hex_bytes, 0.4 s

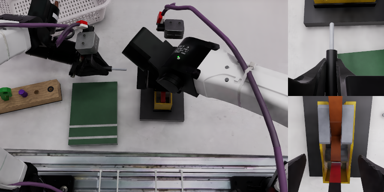R 43 588 270, 0 84 54, 100 2 -4, 74. L -109 601 309, 90 43 -6, -6 -1 -100, 14. Camera 690, -1 93 36, 100 1 0

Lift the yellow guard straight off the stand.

7C680487C8008008001EB800800800800800800FFF
